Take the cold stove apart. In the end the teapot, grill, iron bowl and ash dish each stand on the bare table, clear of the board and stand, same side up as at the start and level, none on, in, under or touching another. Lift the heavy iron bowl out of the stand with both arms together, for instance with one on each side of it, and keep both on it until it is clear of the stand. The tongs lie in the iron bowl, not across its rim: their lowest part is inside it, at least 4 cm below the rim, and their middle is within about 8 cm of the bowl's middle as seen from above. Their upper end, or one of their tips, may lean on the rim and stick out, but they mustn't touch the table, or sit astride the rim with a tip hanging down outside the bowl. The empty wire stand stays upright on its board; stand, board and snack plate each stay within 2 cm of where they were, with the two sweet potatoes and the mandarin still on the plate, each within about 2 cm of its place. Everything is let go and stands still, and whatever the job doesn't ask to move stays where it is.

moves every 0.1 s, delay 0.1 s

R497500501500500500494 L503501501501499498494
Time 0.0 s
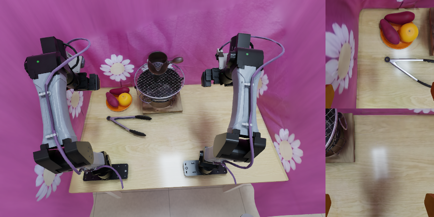C556 R556633379494588547600503507093 L420631373499588547600497508093

R494500503500499500494 L505502502502498497494
R488499507501498501490 L512505504504496493490
R482498510502498501493 L519506507507494489493
R474497515503497502490 L528505510512492485490
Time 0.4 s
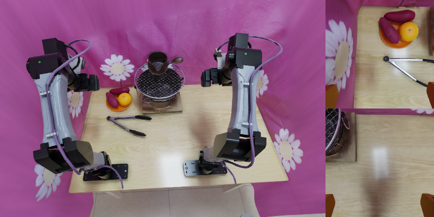C556 R554633380493589546600503509083 L421634374500589546599495510083

R469495519504497502493 L533503512516490482494
R466493522505498503490 L534501514517489480492
R466491524506499503494 L532499516518489479494
R466487525508499503491 L531498518517488479491
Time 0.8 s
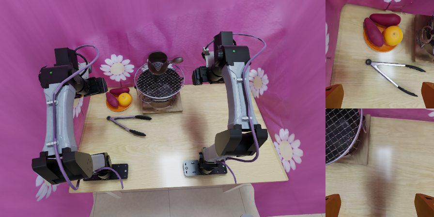C556 R541635385486588545598506518070 L431640375511583554596476518071

R466485525509499503494 L530498518517488480494
R465485526509499503491 L531496518517489480492
R465486527508499504494 L530495518518488480495
R464486527508499504491 L529494519518488479492
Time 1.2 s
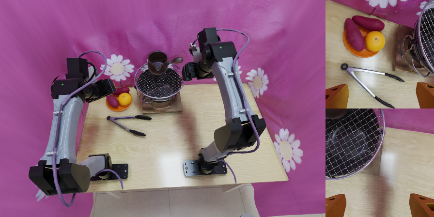C556 R531634391482586547597507524060 L439644377518577562589461523062

R464486527508499504494 L528494519518488479494
R463485526508498504491 L526493520518487479492
R463485526509498504494 L526492519518487480495
R463485526508498504492 L525491518518486480493
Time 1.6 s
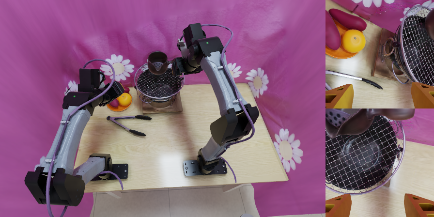C556 R518633398477584549595508530048 L450649380527565571576440526051

R463486526508498504495 L524490517519485480495
R462486527508498504494 L524490515519484479493
R462487526508497505500 L524490512520484479500
R463488526508498504500 L526491509520483477493
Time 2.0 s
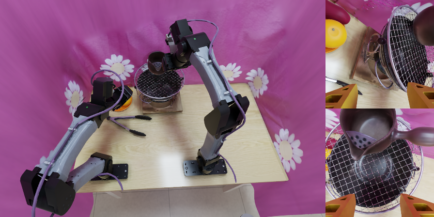C556 R506633405472582551593509536040 L460655381530554579563427526043

R463489526507498504500 L526491507521482476495
R466491525507499504500 L527490506522481475493
R469494523506500504500 L526489506522480473495
R474497521505501503500 L525487506522479472493
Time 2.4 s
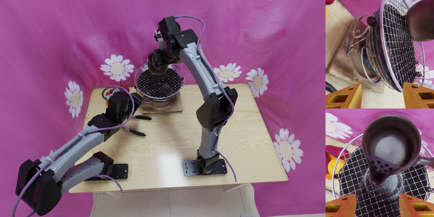C556 R496633411468580552591510541040 L471661378531542585549416523035

R477497521505502503500 L524489506521479471495
R484495517505502503500 L512484507518482477500
R487495514504502502500 L509483506517483477495
R489494513504502502500 L508480505517484477495
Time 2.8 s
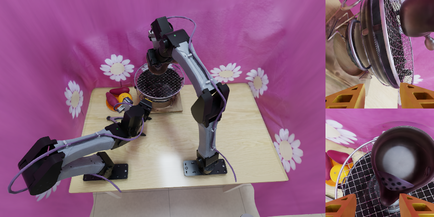C556 R491636415467579552590510542040 L481665377527527592532407517029

R488494513504502502500 L512486502515486479500
R490496510503502502500 L507489501511489483500
R491496510503503502500 L502486501511489484500
R492494510504503502500 L502487501510490485500
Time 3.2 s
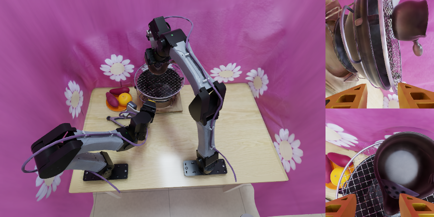C556 R488637417467579552590510542040 L486666377522515597518402511026

R492493510504503502500 L504493499508492487500
R493493509504502502500 L503495499507493489500
R493493509504502502500 L502494499506493489500
R494493508504502502500 L500494499505494491500
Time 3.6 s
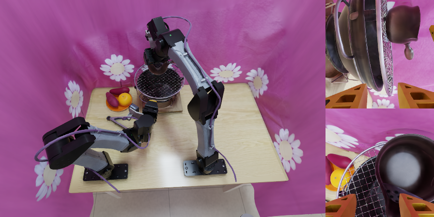C556 R487637418468579552591510541040 L488665377518507598509401506026

R493493509504502502500 L501496498504495492500
R493494509504502502500 L502496498505495492500
R493494509504502502500 L502498498504496493500
R494493508503502502500 L501497499503497495500
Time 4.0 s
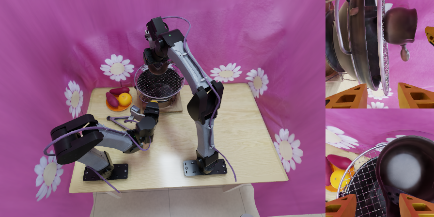C556 R487637418467579553590510541040 L490666376515504599504400503026

R495493507503502502500 L498494500503497495500
R495493507503502502500 L498495500502497496500
R496494505503502502500 L498497500501498497500
R497495505503502501500
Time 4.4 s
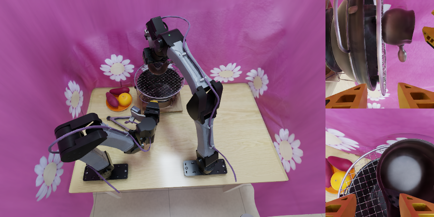C556 R486637419467578553591510541040 L490665376514501599501400501026

R498496504
R499497503
R499498502
hold
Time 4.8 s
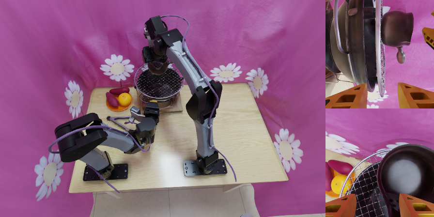C556 R485636420468577556591510540040 L489665376512501599499400501026

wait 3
R499503502 L501501502
R498505504 L502502504
R496512509 L503503510
R495517512 L503502514
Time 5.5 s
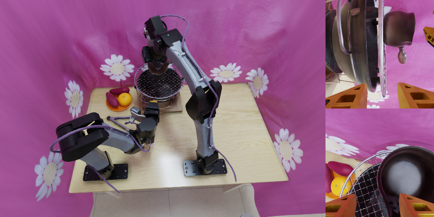C556 R485636421468576556591510540040 L489666376512502599500400502026

R497516510 L504498512
R497517509 L505493513502501497500
R498519508 L506491513502502497500
R498520508 L506492514502502497500
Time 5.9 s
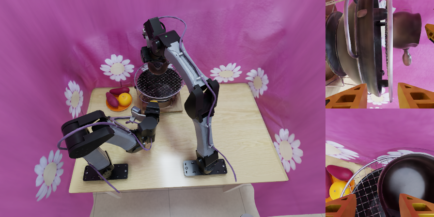C556 R483638424467575557591510540040 L489668379511503599501400502026

R500519506497499499500 L505492511502502498500
R500518504497499499500 L506492510501502498500
R500517503497499499500 L506492510501502498500
R499518503497499499500 L505492511
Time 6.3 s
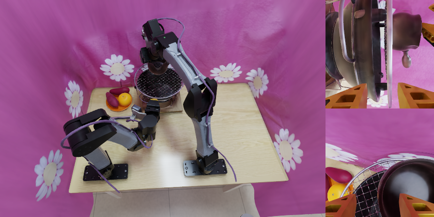C556 R482641426467575557591510540040 L490667381510502599500400502026

R499518503497499499500 L504494510
R499519502497499499500 L504496509
R500518502497499499500 L505496509
R500516501497499499500 L505497508
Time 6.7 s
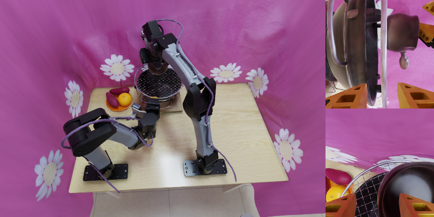C556 R481643428467575557591510540040 L490666383510501599499400501026

R501513500497499499500 L505497507
R501512499497499499500 L504498506
R502512499497499499500 L504498505
R502512498497499499500 L504498505
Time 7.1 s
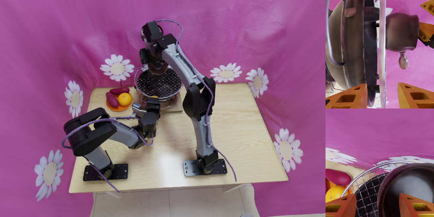C556 R481644428467575558591510540040 L490666383511501599498400501026

R502512498497499499500 L504498505
R502510498497499499500 L503499504
R501504499 L502501502
L501502501
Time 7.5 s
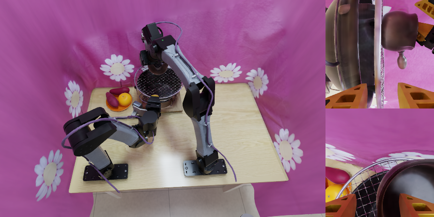C556 R481646428468576556591510540040 L491665384512501599498400501026

hold
hold
hold
hold
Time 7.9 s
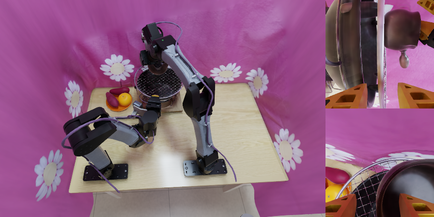C556 R481646428468576556591510540040 L491666385512502599499400502026

hold
hold
hold
hold
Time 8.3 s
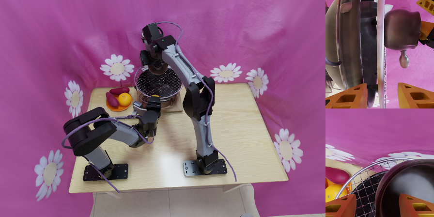C556 R481647428467576556591510540040 L491666385512502599499400502026

hold
R501500499500500499461 L500499500501500500474
R501500499500500499461 L500500500501500500474
R501500499500500499483 L500500500501500500491
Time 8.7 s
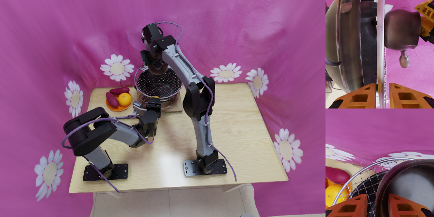C556 R481647428467576556591510540013 L491666385512501599499400502007

R500500499500499500493
R500499499500500500493
R500500499500500500493
R500497499
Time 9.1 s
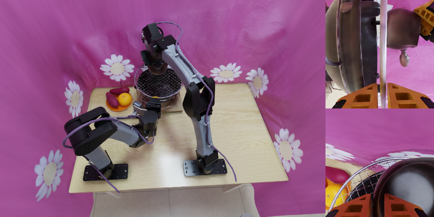C556 R481647428467577556591510540009 L491666385512501599499400501005

R501495498
R502489496
R503485494
R502485495
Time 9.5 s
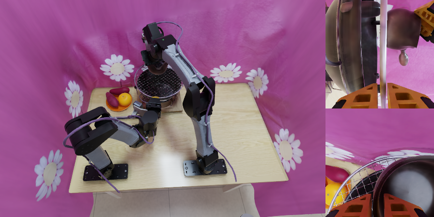C556 R482647427468577555591510540008 L491666385512501599498400501005

R502481495
R502478495503500502493
R502476496504500502493
R501473496505500502493
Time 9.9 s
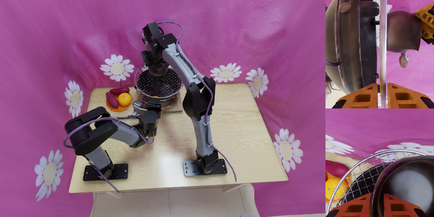C556 R483647425469580552591510540008 L491666385512501599499400501005

R501472497505501503493
R501470497506501503493
R500468498507501504493
R499469499507501504493
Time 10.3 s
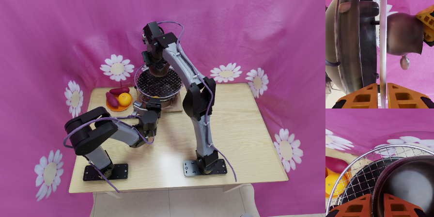C556 R484646424470581550591509540008 L491666385512501599499400501005

R499469500508501504493
R498469502508501505493
R498470502508501505493
R497470502508501505493
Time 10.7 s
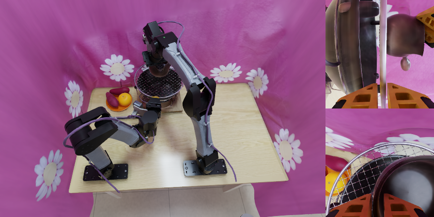C556 R484646423470582549591509540008 L491665385512501599499400501005

R497470502509501505493
R498472502508501504493
R499476502507501504493
R500477502507501504493
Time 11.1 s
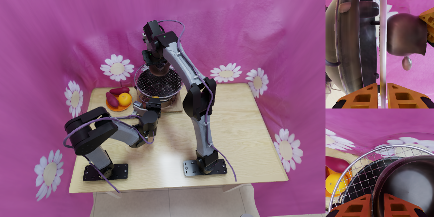C556 R484644423469580551591510540008 L491665385512500599499400501005

R500481502505501503493
R500485501504501502493
R500492502503500501493
hold
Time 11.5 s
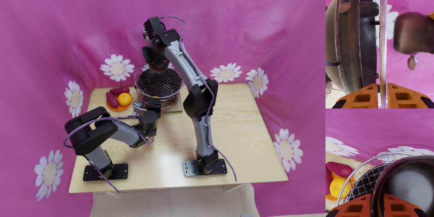C556 R484639424467577554591511540008 L491665385512500599499400501005

R501503501
R501505501
R501507500
R501507500
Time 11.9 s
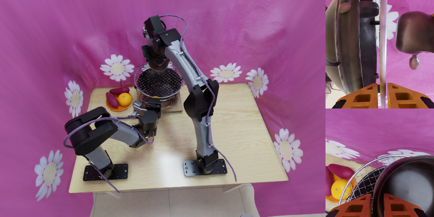C556 R484637424466576556591511540008 L491665385512500599499400501005

R501506500
R501503500
hold
hold
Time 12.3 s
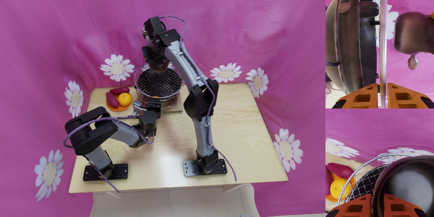C556 R484638424467577555591510540008 L491665385512500599499400501005

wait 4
R506501498500502500493
R512501496500503500493
R525499491500507500493
R535492488501510501493
R541488489502513502493
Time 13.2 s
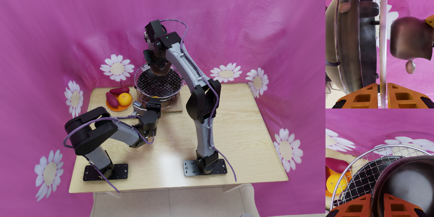C556 R487642420470579553592509539008 L491665385512500599499400501005

R546487491502515503493
R545490492502516503493
R543496492501515503493
R543498491500515502493
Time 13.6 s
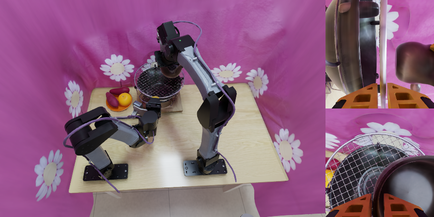C556 R502638414477578559596509526008 L491665385512500599499400501005

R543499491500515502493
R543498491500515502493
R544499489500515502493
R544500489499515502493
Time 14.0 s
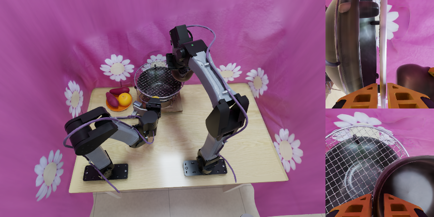C556 R514637410483577561598509515008 L491665385512500599499400501005

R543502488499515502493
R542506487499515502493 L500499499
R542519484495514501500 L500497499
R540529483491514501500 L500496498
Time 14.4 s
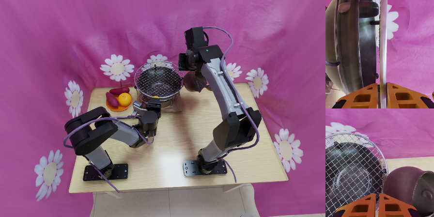C556 R528633405491573568599510502000 L491665385512500599499400500005

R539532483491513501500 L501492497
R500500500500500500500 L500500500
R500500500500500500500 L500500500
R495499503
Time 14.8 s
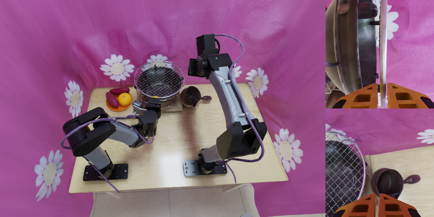C556 R537634402497572569599510493000 L491665384512501599499400501005

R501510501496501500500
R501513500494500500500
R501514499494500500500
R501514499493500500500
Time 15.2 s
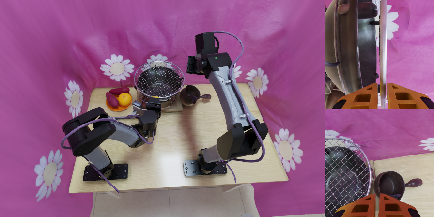C556 R536632402496569572599511495000 L491665384512501599499400501005

R501515499493500500500
R501518498493498501514
R501522498493496502509
R503532496492491504512
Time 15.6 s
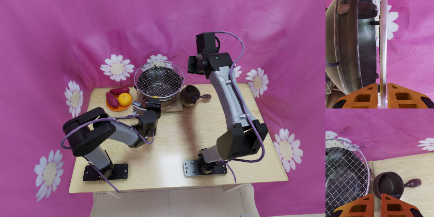C556 R537632403497570572599511494007 L491665384512501599499400501005

R502538495491485508500
R500535496493482510508
R496527496497480512505
R492524496499478513508
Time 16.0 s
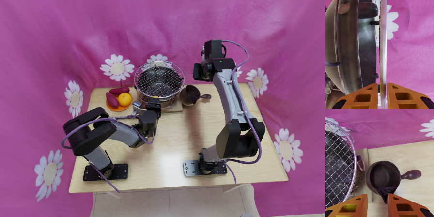C556 R543645401490577563599515499018 L491665384512501599499400501005

R492524496499477514506
R492524496499477514508
R491525496499477514505
R491534496497475516508
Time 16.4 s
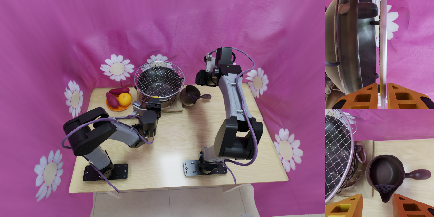C556 R546652399471575559596525515029 L491665384512501599499400501005

R493542496495473517505
R491546496494474517500
R487543495496476516500
R483528493498481514500
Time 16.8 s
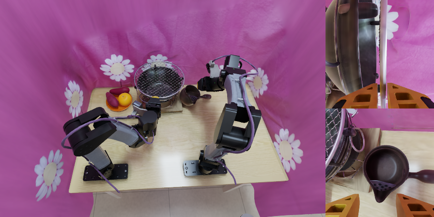C556 R549664399455574549589535528033 L491665384512501599499400501005

R481522495500487512500
R481519497500491510500
R481522498499493509500
R483518498497494508500
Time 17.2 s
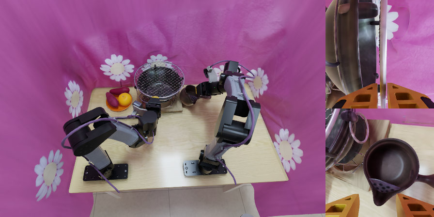C556 R547671399447571545584539537033 L491665384512501599499400501005

R484517498497495508500
R482515497497495508500
R481516496497496508500
R481516495496496508500
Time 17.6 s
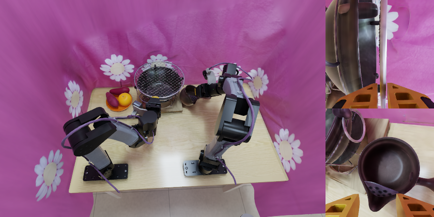C556 R547674400446571546584539539033 L491665384512501599499400501005

R482515496495497508500
R483515496495497508500
R483516495494497508500
R484514494494498508500
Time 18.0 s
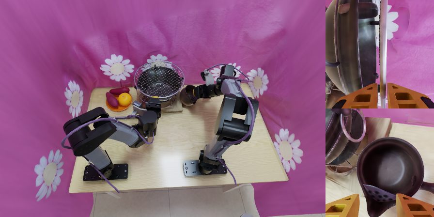C556 R545677401446570546583538541033 L491665384512501599499400501005

R485512494494498508500
R486509493494498508500
R486509493493498508500
R486509492493498508500
